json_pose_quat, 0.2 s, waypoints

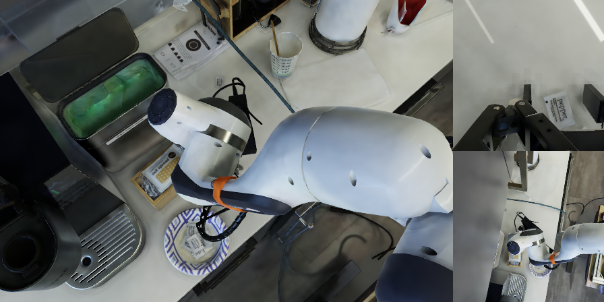R 567 23 17, -18 -35 -92, -88 47 -1, 58. Camera 335 209 837, 30 -20 -93, -59 -80 -2
{"arm": {"position": [0.567, 0.023, 0.017], "rotation": [0.169, 0.504, -0.840, 0.106], "gripper": 0.058}}

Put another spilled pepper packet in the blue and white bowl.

{"arm": {"position": [0.570, 0.024, 0.015], "rotation": [0.164, 0.510, -0.838, 0.101]}}
